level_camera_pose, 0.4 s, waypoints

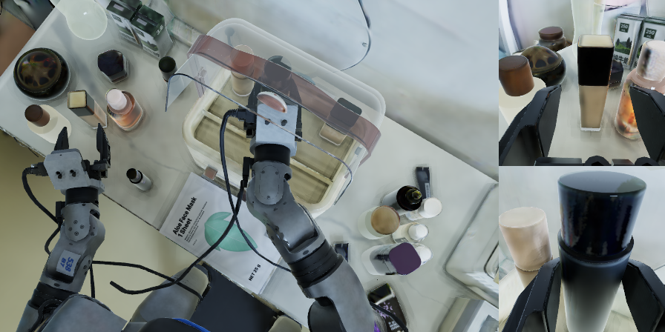R 38 654 256, 6 18 98, 100 -1 -6, 41. L -273 763 217, -12 15 98, 99 0 12, 52. Camera 863, 0 98 21, 100 0 0
R509664314506518598600499494041 L432691304488515598599500512052

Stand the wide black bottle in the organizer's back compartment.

R509665315507517598600499493029 L432691304488515598599500512053
